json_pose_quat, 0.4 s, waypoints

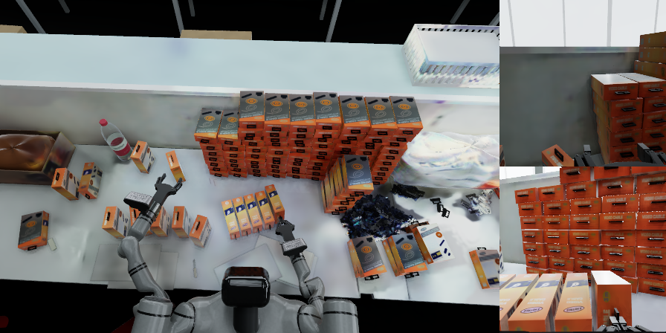R 421 -144 84, 92 28 -26, 29 -96 -1, 2. L 518 324 289, 93 -25 -26, -26 -96 0, 66. Camera -21 -10 1352, 49 1 -87, 2 -100 0
{"right": {"position": [0.421, -0.144, 0.084], "rotation": [0.092, -0.785, -0.114, -0.601], "gripper": 0.002}, "left": {"position": [0.518, 0.324, 0.289], "rotation": [0.080, 0.786, -0.107, 0.603], "gripper": 0.066}}

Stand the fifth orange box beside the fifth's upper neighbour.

{"right": {"position": [0.408, -0.150, 0.050], "rotation": [0.079, -0.830, -0.123, -0.537], "gripper": 0.000}}
